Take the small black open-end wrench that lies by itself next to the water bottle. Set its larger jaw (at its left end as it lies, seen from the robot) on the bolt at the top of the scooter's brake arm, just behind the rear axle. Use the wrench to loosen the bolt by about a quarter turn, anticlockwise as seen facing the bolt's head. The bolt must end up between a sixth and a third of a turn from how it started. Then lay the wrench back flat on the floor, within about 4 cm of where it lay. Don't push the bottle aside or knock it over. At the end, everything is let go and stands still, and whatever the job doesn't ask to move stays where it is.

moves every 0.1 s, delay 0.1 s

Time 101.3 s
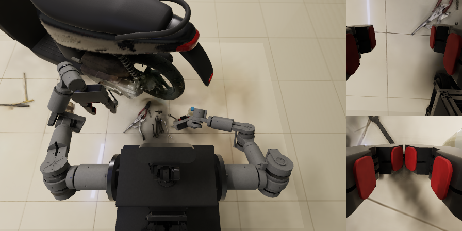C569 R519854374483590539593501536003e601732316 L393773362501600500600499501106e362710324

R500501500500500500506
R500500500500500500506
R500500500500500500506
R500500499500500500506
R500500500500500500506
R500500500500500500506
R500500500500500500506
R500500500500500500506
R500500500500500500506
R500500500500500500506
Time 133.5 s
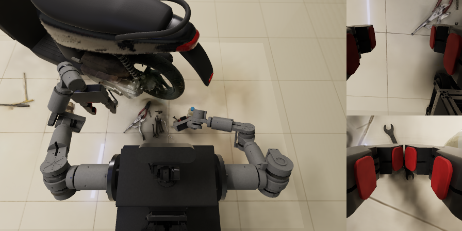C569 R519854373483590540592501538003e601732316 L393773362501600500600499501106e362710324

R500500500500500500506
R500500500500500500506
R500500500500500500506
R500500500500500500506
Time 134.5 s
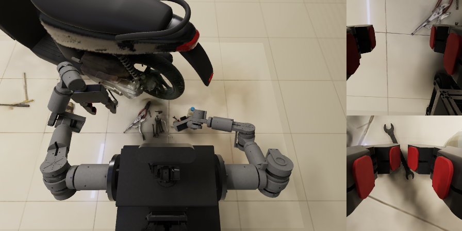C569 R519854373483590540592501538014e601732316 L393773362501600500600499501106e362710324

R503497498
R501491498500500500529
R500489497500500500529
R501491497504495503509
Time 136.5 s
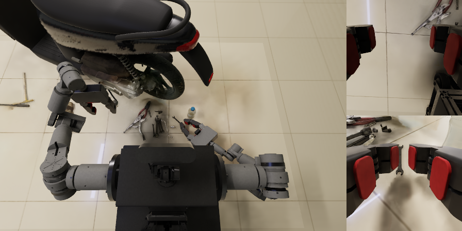C569 R525847366438538569574501567040e629754259 L393773362501600500600499501106e362710324

R497497500502501503500
R499500501500500501508e502498511
R500502500500500500507e503498513
R502503501
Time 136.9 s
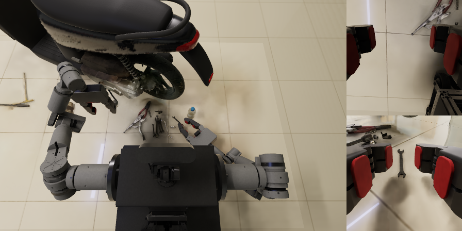C569 R524846366437532571575502566043e623755260 L393773362501600500600499501106e362710324

R501503501500500500512
R500502501
R500502501
R500503500500500500516e499499510
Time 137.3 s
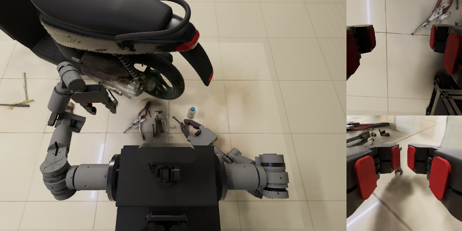C569 R526848366438533571575501566038e624755262 L393773362501600500600499501106e362710324

R500503500e500499512
R501501502500501500505
R501500501500500500512
hold
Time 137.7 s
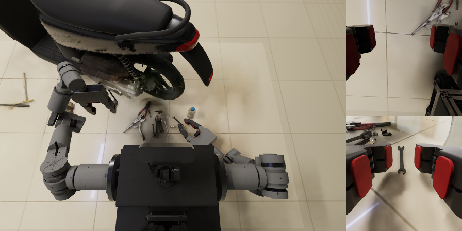C569 R524849366437533571575501566043e623755265 L393773362501600500600499501106e362710324

R500500500501500500512
hold
hold
R500500501500500500516
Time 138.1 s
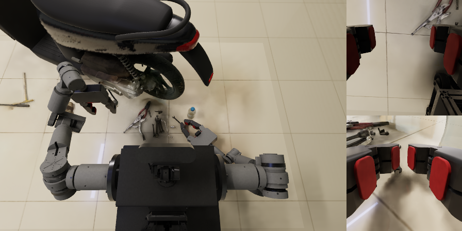C569 R526849367438532571576501565039e623755265 L393773362501600500600499501106e362710324

hold
hold
R500500500500500500519
hold
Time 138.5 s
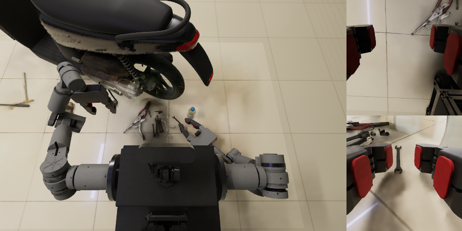C569 R525849367438532571576501565046e623755265 L393773362501600500600499501106e362710324

R500500500500500500508
R500500500500500500506
hold
R500500500500500500514
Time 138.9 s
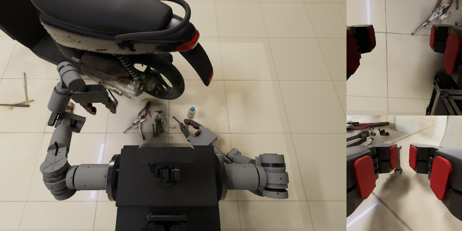C569 R525849367438532571576501565041e623755265 L393773362501600500600499501106e362710324

hold
hold
R500500500500500500516
hold
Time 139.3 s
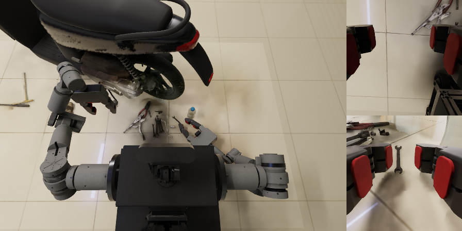C569 R525849367438532571576501565049e623755265 L393773362501600500600499501106e362710324

hold
R500500500500500500514
hold
R500500500500500500512
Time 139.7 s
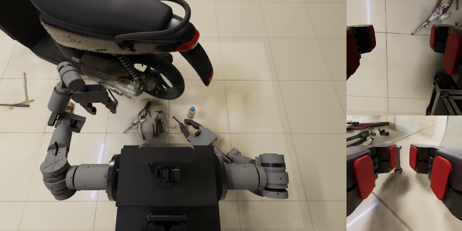C569 R525849367438532571576501565042e623755265 L393773362501600500600499501106e362710324

hold
hold
R500500500500500500515
hold
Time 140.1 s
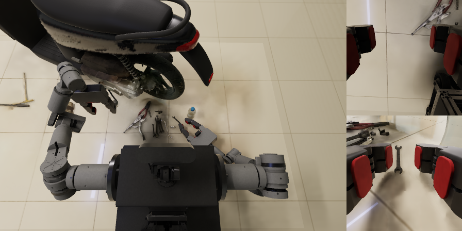C569 R525849367438532571576501565049e623755265 L393773362501600500600499501106e362710324

hold
R500500500500500500513
hold
R500500500500500500510
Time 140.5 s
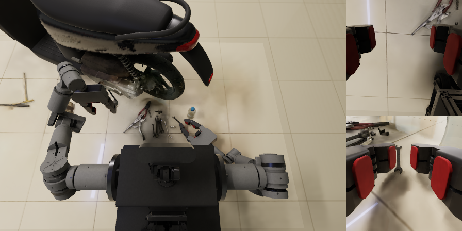C569 R525849367438532571576501565042e623755265 L393773362501600500600499501106e362710324

R500500500500500500505
hold
R500500500500500500515
hold
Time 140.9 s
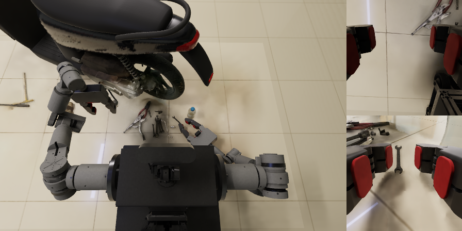C569 R525849366438532571576501566050e623755265 L393773362501600500600499501106e362710324

hold
R500500500500500500516
hold
R500500499500500500509
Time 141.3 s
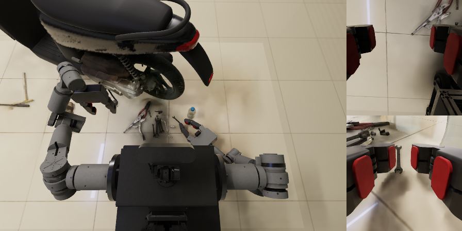C569 R525849366438532571576501566043e623755265 L393773362501600500600499501106e362710324

R500500500500500500505
hold
R500500500500500500516
hold
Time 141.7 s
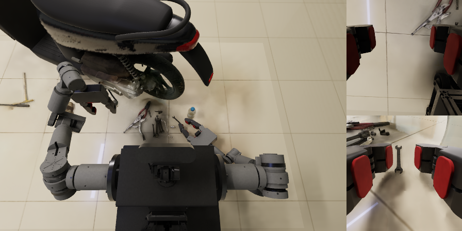C569 R525849366438532571575501566050e623755265 L393773362501600500600499501106e362710324

hold
R500500500500500500517
hold
R500500500500500500505
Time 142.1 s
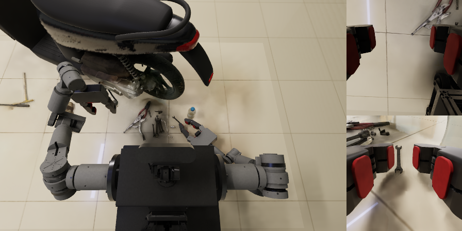C569 R525849366438532571575501566042e623755265 L393773362501600500600499501106e362710324

R500500500500500500512
hold
R500500500500500500511
hold
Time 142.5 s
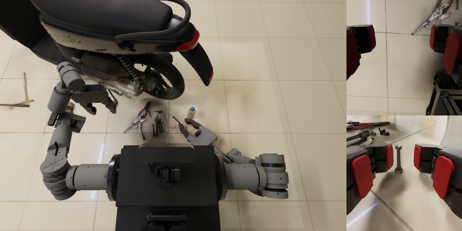C569 R525849366438532571575501566050e623755265 L393773362501600500600499501106e362710324

hold
R500500500500500500514
hold
hold
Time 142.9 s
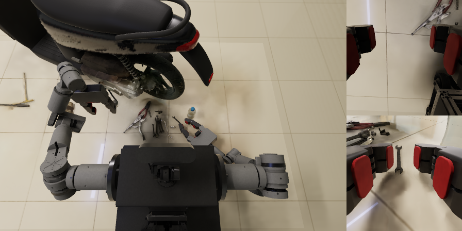C569 R525849366438532571575501566038e623755265 L393773362501600500600499501106e362710324

R500500500500500500518
hold
R500500500500500500507
R500500500500500500510
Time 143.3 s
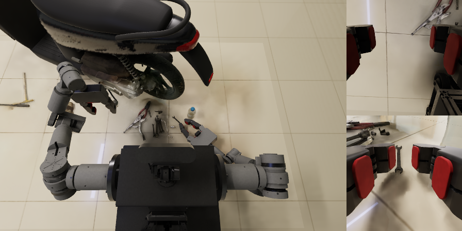C569 R525849366438532571575501566046e623755265 L393773362501600500600499501106e362710324

hold
R500500500500500500513
hold
hold
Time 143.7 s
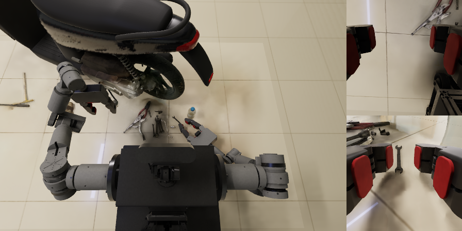C569 R525849366438532571575501566038e623755265 L393773362501600500600499501106e362710324

R500500500500500500516
hold
R500500500500500500505
R500500500500500500514
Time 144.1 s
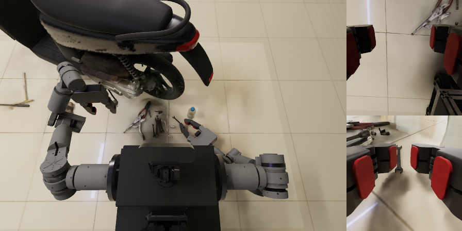C569 R525849366438532571575501566044e623755265 L393773362501600500600499501106e362710324

hold
R500500500500500500512
hold
hold
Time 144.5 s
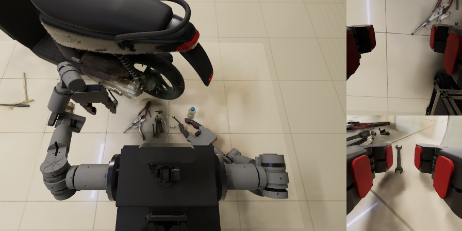C569 R525849366438532571575501566040e623755265 L393773362501600500600499501106e362710324

R500500500500500500515
hold
hold
R500500499500500500529
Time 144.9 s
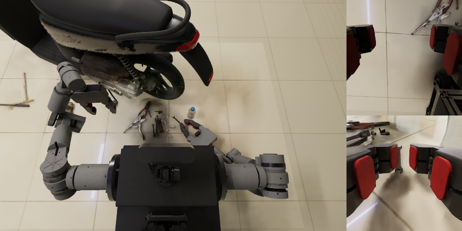C569 R525849366438533571575501566042e623755265 L393773362501600500600499501106e362710324

R501500499500500500508
R501500499500500500505
R501500498500500500518
hold
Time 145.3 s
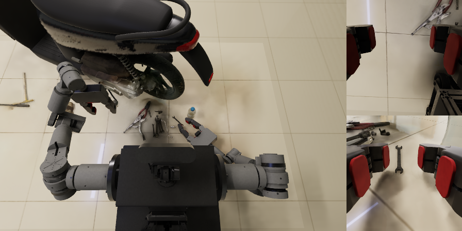C569 R525849366438532571575501566059e623755265 L393773362501600500600499501106e362710324

R501501500500500500506
R500502500500500500510
R500502500
R500502500500500500513e500499506
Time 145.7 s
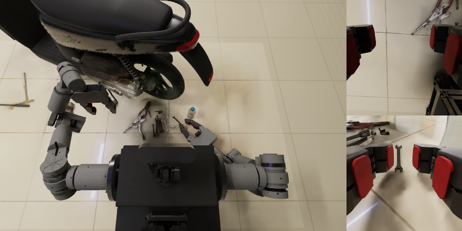C569 R526849366438533571576500566054e623755265 L393773362501600500600499501106e362710324

R500501500e500499506
R501501501
R500502500500500500513
R500502500
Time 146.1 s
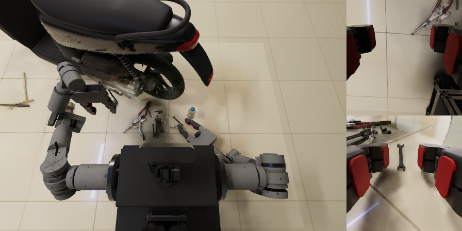C569 R525850365438533571575501566061e622755267 L393773362501600500600499501106e362710324

R501502500500500500506
R499501500500500500513
R500502499
R500502500500500500512
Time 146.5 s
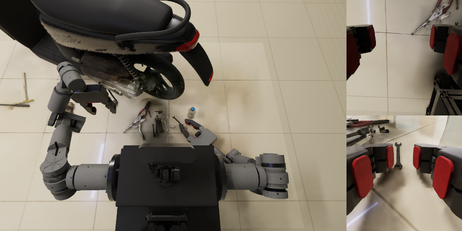C569 R526851366438533571576500565054e622755267 L393773362501600500600499501106e362710324

hold
R500501500
R500502499500500500514
hold
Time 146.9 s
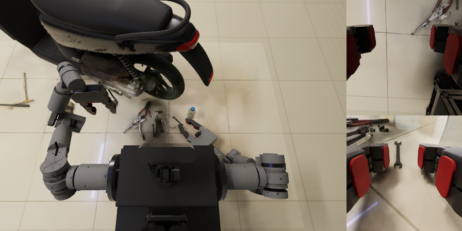C569 R526852366438533571576500565062e621755267 L393773362501600500600499501106e362710324

R500501500
R500502500500500501516
hold
R500501500500500500509
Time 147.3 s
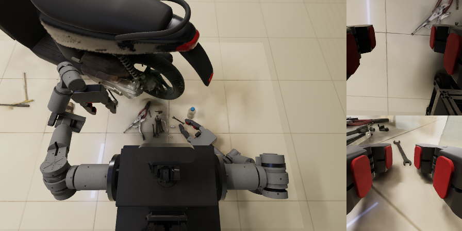C569 R526852366438532571576501565055e619756268 L393773362501600500600499501106e362710324

R500502500
R500502500
R500502500500500500514
R500502500
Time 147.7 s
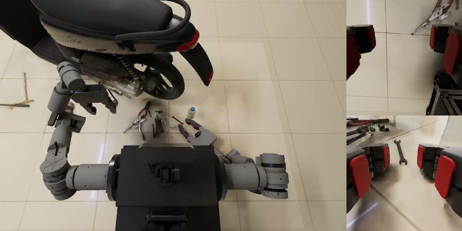C569 R526853366438532572576501565059e618756268 L393773362501600500600499501106e362710324

R500502499500500500505
R500502499
R501503499
R500501499500500500514
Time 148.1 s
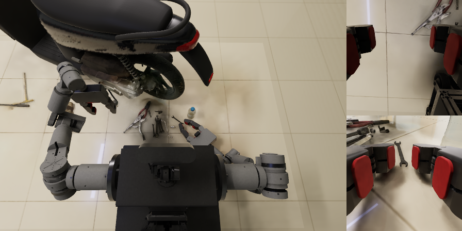C569 R525852367438531572576501566051e618756268 L393773362501600500600499501106e362710324

hold
R500502500500500500507
R500502500
hold
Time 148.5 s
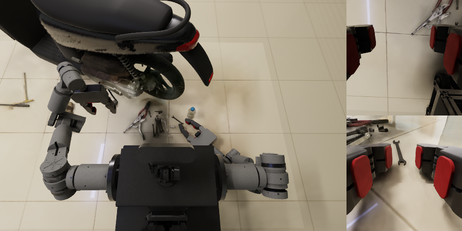C569 R526853367438531572576501565057e617756268 L393773362501600500600499501106e362710324

R500500500
R500500500500500500505
hold
R500498500
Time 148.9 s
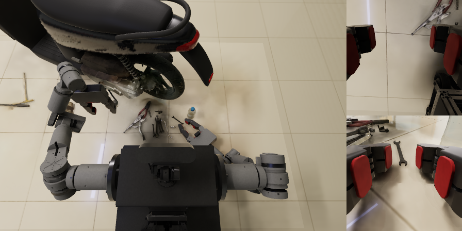C569 R525853367438531572576501565057e617756269 L393773362501600500600499501106e362710324

hold
hold
R500500500500500500514
hold
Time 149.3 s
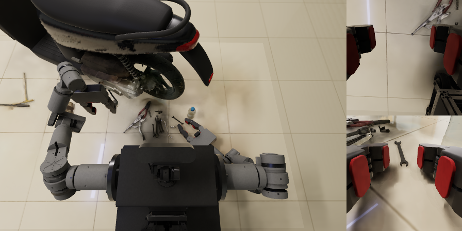C569 R525852366437531572575501566061e617756268 L393773362501600500600499501106e362710324

hold
R500500500500500500516
hold
R500500500500500500509
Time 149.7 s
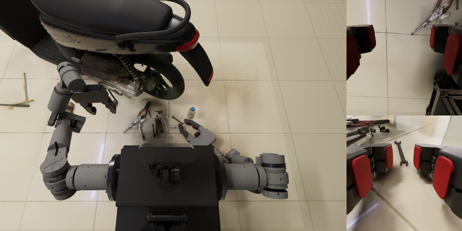C569 R525852366437531572575501566053e617756268 L393773362501600500600499501106e362710324

R500500500500500500507
hold
R500500500500500500514
hold
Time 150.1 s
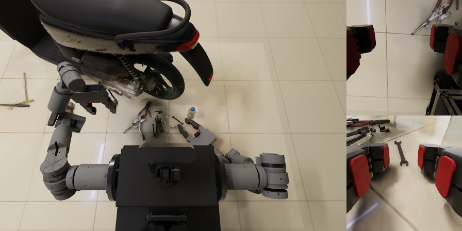C569 R525852366437531571575501566063e617756268 L393773362501600500600499501106e362710324

hold
R500500500500500500516
hold
R500500500500500500506
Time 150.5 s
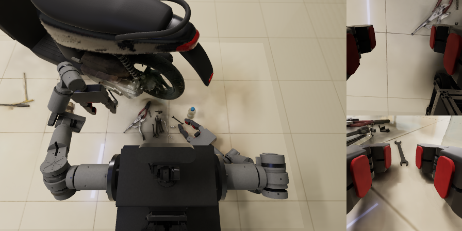C569 R525852366437531571575501566054e617756268 L393773362501600500600499501106e362710324

R500500500500500500512
hold
R500500500500500500510
hold
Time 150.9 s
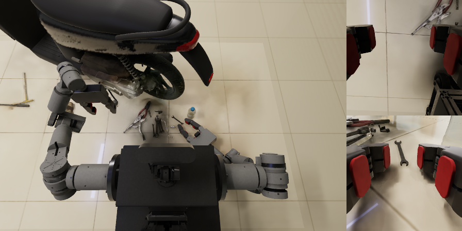C569 R525852366437531571575501566062e617756268 L393773362501600500600499501106e362710324

hold
R500500500500500500515
hold
hold
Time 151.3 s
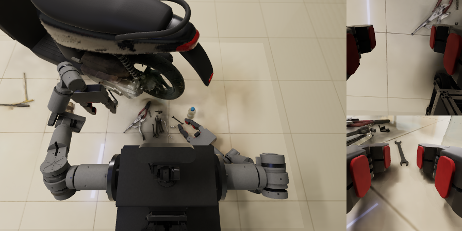C569 R525852366437531571575501566052e617756268 L393773362501600500600499501106e362710324

R500500500500500500517
hold
R500500500500500500508
R500500500500500500507
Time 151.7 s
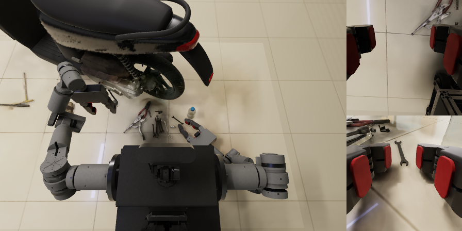C569 R525852366437531571575501566060e617756268 L393773362501600500600499501106e362710324

hold
R500500500500500500513
hold
hold
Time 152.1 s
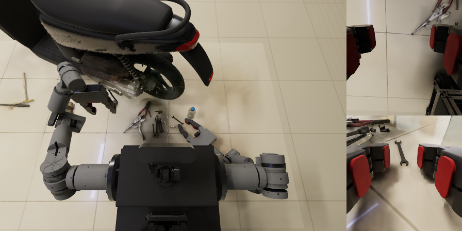C569 R525853366437531571575501566051e617756268 L393773362501600500600499501106e362710324

R500500500500500500513
hold
hold
R500500500500500500515
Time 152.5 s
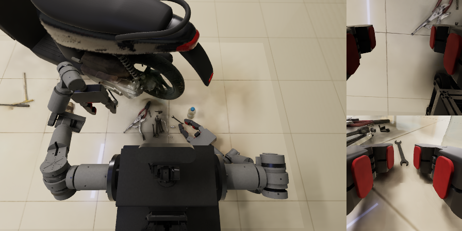C569 R525853366437531571575501566055e617756268 L393773362501600500600499501106e362710324

hold
R500500500500500500507
R500500500500500500506
hold
